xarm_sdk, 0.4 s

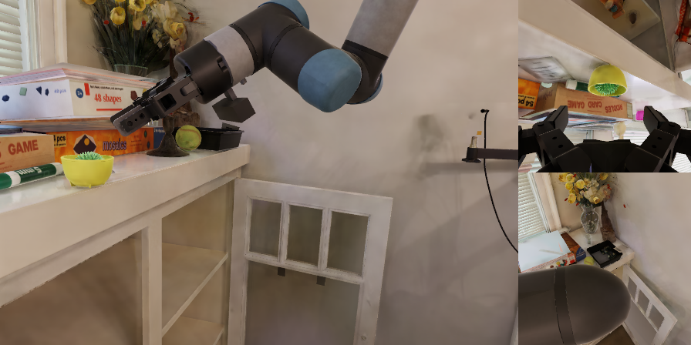R 631 -107 78, 74 35 -58, -43 90 -1, 85. Camera 458 325 103, -2 -98 -18, -100 1 6
arm.set_servo_cartesian([631.0, -106.7, 78.0, -179.1, 54.9, -153.7])
arm.set_gripper_position(850)

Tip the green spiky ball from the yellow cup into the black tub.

arm.set_servo_cartesian([628.6, -105.5, 74.5, -180.4, 54.9, -155.1])
